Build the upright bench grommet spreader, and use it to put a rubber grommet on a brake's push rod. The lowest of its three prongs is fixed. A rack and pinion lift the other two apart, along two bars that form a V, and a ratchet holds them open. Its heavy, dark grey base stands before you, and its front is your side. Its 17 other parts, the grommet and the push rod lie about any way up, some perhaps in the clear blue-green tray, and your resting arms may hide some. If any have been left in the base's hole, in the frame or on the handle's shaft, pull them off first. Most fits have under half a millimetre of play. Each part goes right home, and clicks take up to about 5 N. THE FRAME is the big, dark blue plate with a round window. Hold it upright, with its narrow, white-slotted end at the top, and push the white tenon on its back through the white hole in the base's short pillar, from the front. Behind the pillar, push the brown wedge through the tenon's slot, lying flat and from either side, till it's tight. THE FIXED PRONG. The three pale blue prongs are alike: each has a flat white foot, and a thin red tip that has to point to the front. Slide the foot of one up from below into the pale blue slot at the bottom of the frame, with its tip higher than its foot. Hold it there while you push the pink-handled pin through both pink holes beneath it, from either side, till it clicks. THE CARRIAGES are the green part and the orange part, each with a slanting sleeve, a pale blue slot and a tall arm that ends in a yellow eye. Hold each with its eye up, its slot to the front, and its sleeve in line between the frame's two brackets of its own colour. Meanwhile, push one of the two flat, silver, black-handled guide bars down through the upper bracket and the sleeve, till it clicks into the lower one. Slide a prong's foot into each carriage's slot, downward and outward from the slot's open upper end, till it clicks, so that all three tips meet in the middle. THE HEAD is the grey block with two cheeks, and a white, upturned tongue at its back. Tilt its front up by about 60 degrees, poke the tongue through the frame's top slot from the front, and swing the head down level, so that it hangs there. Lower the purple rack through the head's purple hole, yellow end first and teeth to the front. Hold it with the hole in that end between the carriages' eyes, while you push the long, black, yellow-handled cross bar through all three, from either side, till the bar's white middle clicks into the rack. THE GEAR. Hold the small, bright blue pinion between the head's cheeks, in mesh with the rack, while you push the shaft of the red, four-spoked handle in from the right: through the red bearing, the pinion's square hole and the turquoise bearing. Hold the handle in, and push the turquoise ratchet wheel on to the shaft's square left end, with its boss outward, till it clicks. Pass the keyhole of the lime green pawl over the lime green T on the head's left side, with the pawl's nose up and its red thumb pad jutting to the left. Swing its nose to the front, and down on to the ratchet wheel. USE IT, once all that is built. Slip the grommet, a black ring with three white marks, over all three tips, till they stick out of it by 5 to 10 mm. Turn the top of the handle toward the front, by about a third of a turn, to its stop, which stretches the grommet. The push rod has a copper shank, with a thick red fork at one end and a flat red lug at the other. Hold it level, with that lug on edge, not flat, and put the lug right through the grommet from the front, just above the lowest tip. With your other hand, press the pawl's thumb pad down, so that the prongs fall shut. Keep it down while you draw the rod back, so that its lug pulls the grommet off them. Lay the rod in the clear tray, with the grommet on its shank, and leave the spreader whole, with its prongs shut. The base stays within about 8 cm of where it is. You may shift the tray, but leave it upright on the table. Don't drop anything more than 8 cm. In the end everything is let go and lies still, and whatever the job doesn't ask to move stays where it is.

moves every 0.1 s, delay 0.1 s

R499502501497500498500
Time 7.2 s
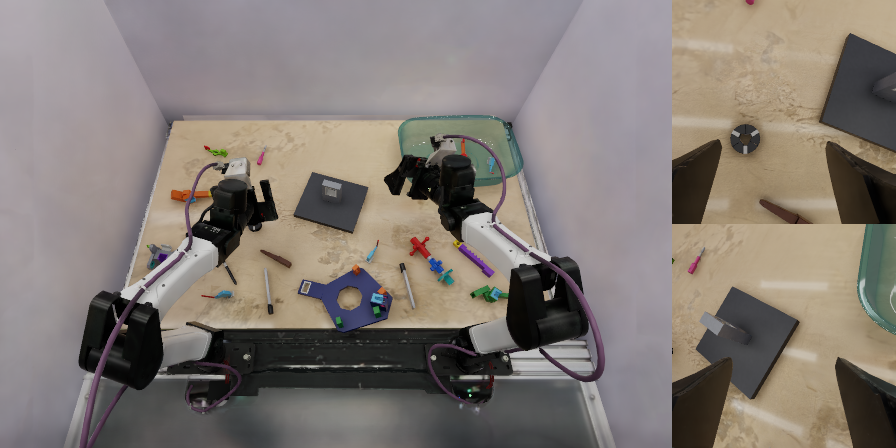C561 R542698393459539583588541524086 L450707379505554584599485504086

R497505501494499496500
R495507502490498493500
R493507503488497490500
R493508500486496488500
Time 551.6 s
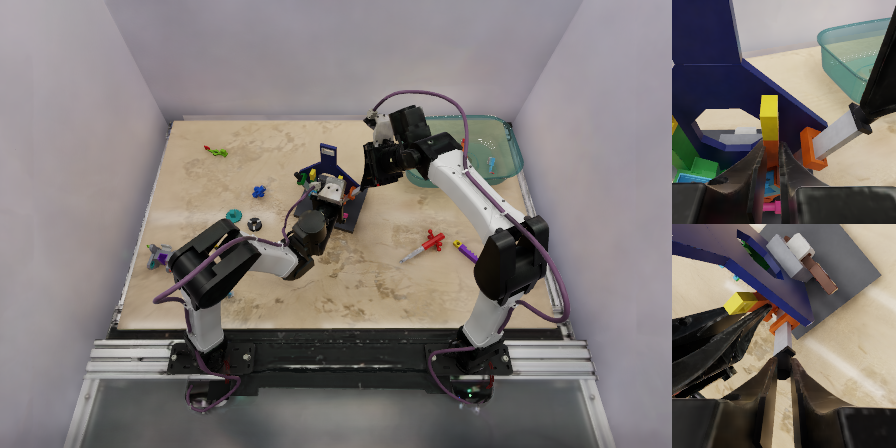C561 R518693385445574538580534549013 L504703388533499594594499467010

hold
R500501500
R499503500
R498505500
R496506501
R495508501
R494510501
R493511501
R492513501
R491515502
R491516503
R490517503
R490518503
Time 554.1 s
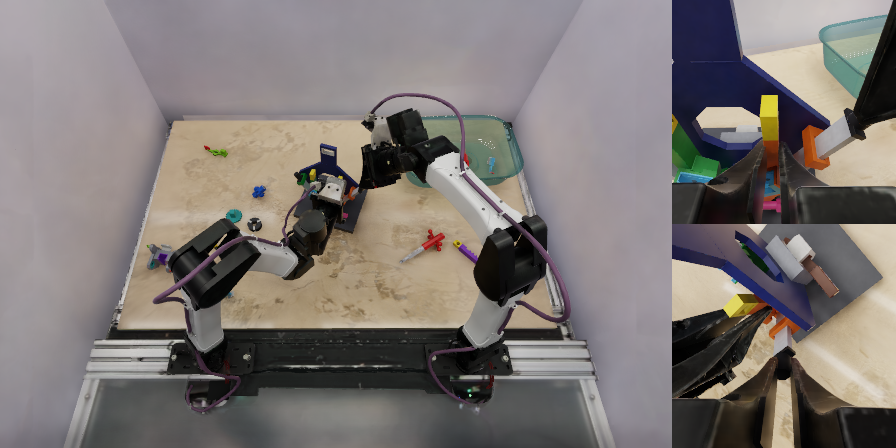C561 R517694385445574539581534549012 L504704389533501594594500467010

R490519504
R490518504
R491516503
R495509501
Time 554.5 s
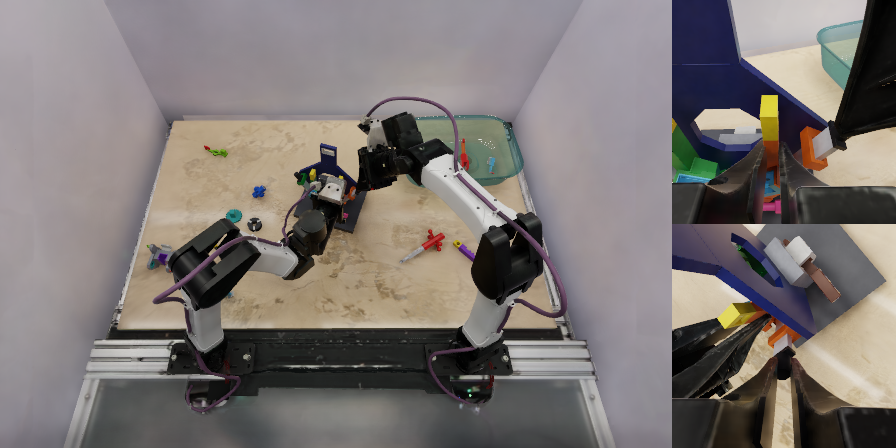C561 R515698386446575539581533549013 L505703388534500594594500466010

L498501500
R503497499
R503497499 L498501500
R502496499 L498501500
R502497499 L498501500
R502497499 L498501500
R502497499 L498501500
R502497499 L498501500
R501497498 L498501500
R500497498 L498501500
R499499499 L498501500
R498501499 L498502500
R497503500 L498502500
R496505501 L498502500
R495507502 L498502500
R495509503 L498502500
R494511504 L499502500
R493513505 L499502500
R493512505 L499502500
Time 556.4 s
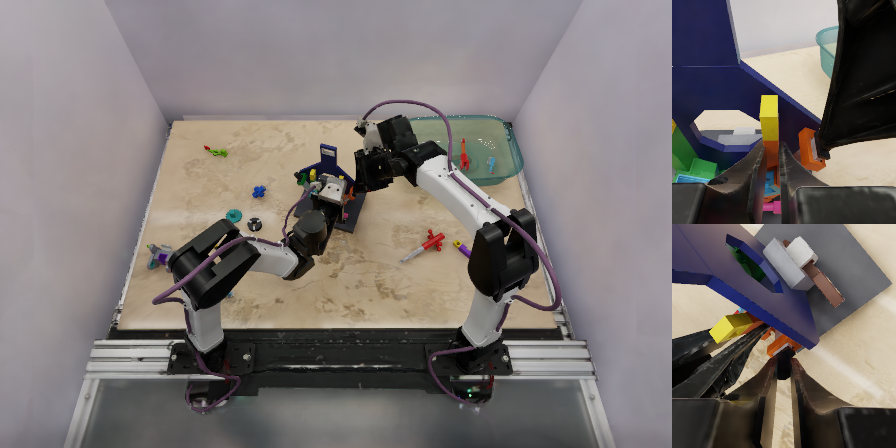C561 R514700386446575539581533549013 L505703388533500594594499467010

R492511506 L499502500
R493511506
R494511506
R495511506 L500502499
R497511505
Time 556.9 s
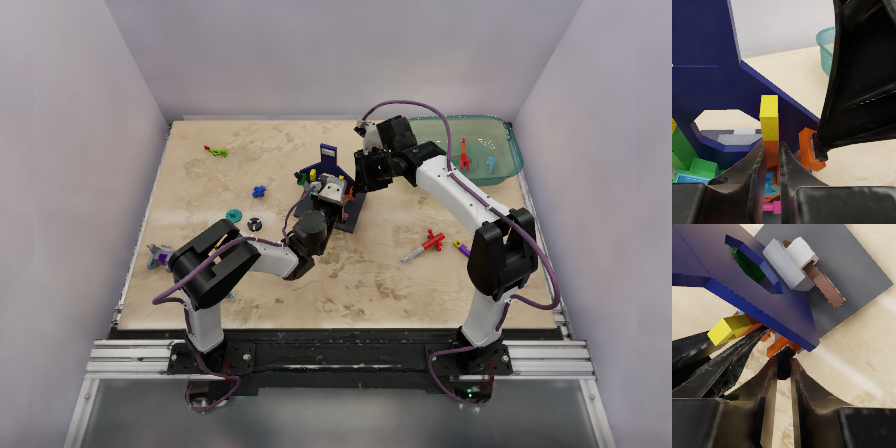C561 R513701387446575538581534548013 L505703388533500594594499467010

R496511504
R496511504
R495510503
R494510503
R493509504
R493509505
R494510505
R495510504
R495510504
R495510504
R494510504
R494510504
R494510504
R495510504
R495510504
R495509504
R495509504
R495509504
R495509504
R495509504
R495509504
R496509505
R497508505500501501490
R498508504500503501490
R498509504500504501490
R497508504500504501490
R496507504500504499490
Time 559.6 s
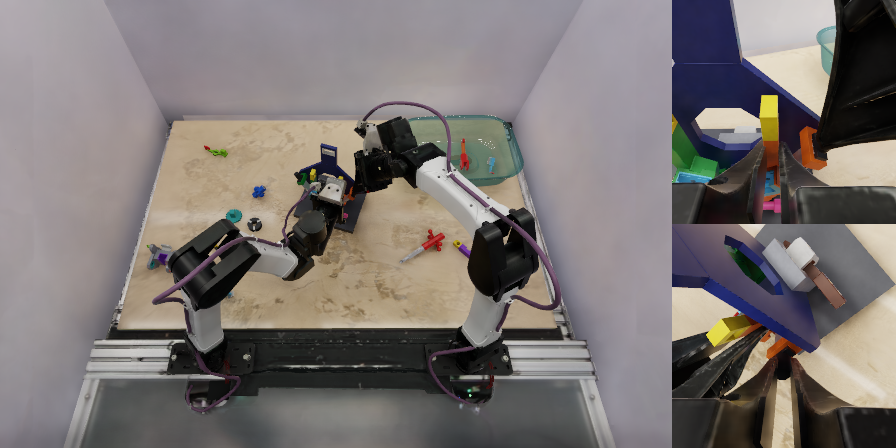C561 R513701387445574539581534548012 L505703388533500594594499467010

R495507504499503498490
R494506505499502498490
R494506505498500499490
R494506506
R496507506499498499490
